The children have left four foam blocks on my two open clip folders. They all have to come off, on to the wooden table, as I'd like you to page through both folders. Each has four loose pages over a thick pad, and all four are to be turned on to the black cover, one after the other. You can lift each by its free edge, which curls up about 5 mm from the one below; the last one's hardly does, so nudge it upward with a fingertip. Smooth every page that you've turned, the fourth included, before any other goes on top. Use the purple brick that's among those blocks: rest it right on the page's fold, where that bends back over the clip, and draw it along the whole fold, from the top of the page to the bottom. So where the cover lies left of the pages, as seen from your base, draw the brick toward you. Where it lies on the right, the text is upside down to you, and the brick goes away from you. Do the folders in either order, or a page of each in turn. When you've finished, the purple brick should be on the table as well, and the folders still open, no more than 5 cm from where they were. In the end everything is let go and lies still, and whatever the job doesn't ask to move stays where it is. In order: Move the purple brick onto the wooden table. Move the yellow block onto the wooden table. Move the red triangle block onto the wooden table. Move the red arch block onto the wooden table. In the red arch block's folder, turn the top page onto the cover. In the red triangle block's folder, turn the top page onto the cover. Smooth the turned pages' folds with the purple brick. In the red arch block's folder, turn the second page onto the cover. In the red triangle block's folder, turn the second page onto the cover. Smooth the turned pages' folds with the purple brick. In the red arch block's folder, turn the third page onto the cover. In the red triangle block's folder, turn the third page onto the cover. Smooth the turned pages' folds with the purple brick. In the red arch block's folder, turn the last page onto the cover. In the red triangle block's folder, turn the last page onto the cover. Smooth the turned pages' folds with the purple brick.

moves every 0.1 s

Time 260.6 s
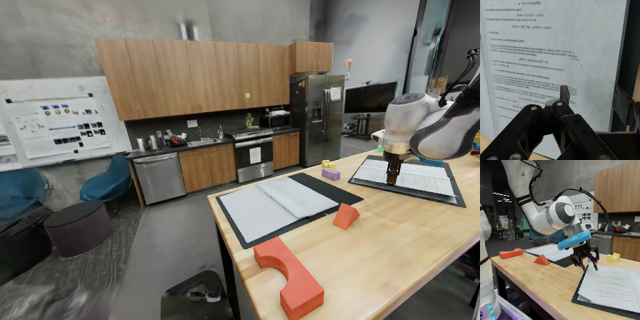C517 R645584400529591530436541436045e627452295

R497503497
R498502497
R499501498
hold
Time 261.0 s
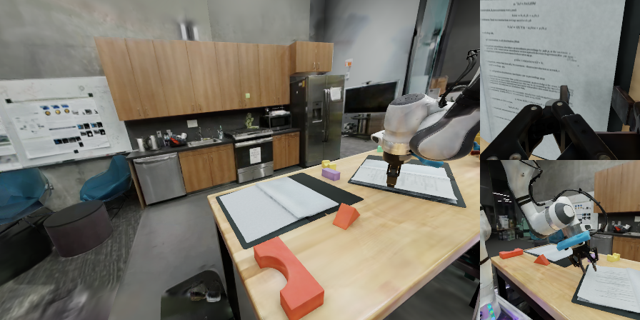C517 R644585399529591529436541435045e627452295

hold
hold
hold
hold
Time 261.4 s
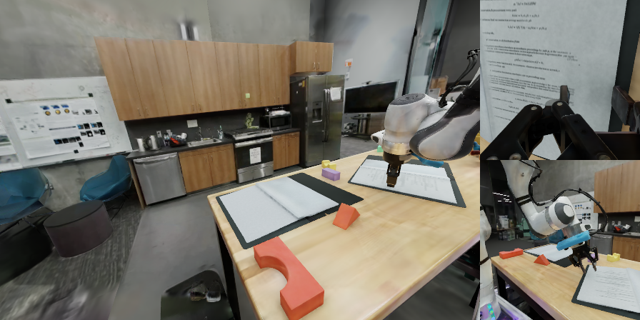C517 R644585399528591529436541435045e627452295

hold
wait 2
R497503498
R495505496500502500500
R495505496
